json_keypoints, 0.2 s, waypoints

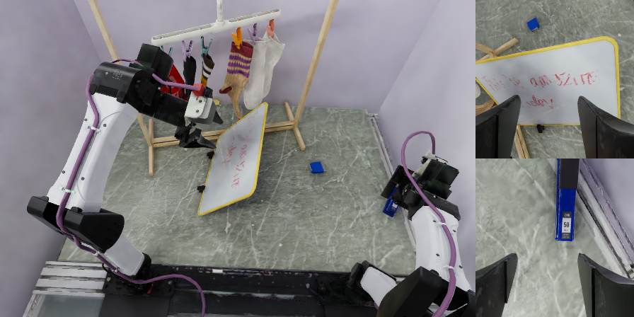R 252 -453 131, 62 -37 -69, -50 -86 1, 67. L 271 99 362, 1 -88 -47, -93 16 -33, 61. Camera -126 46 831, 57 0 -82, 4 -100 3
{"right": {"points": [177.5, -408.5, 213.7, 273.8, -415.3, 130.2, 230.1, -490.1, 130.8]}, "left": {"points": [269.3, 204.7, 419.2, 232.9, 105.7, 349.0, 308.5, 92.3, 375.8]}}

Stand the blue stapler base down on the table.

{"right": {"points": [194.3, -440.7, 192.6, 293.4, -447.4, 112.7, 251.5, -522.2, 113.1]}, "left": {"points": [267.7, 205.2, 418.8, 233.2, 105.7, 348.5, 308.6, 93.4, 375.3]}}
